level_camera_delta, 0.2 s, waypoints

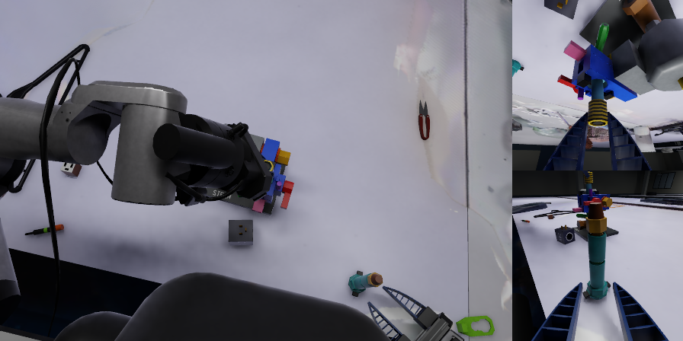R 242 723 16, -66 17 74, 75 0 66, 39. L 19 568 234, 47 85 25, -47 -1 88, 24. Camera 776, 0 93 37, 100 0 0

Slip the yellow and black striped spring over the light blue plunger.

R500500500500500500501 L500512499499500502476
